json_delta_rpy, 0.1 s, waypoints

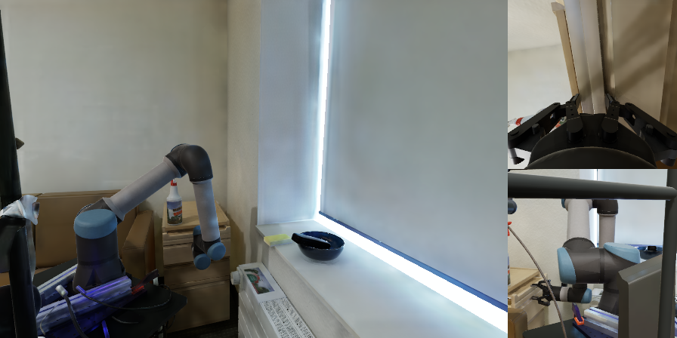R 605 93 -62, 70 71 0, -9 8 -99, 51. Camera -476 -811 530, 89 44 -14, 45 -89 1

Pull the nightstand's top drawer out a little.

{"arm": {"position": {"x": -10.7, "y": -14.3, "z": 0.0}, "rotation": {"roll": 0.0, "pitch": -0.2, "yaw": -0.2}, "grip": 0.51}}
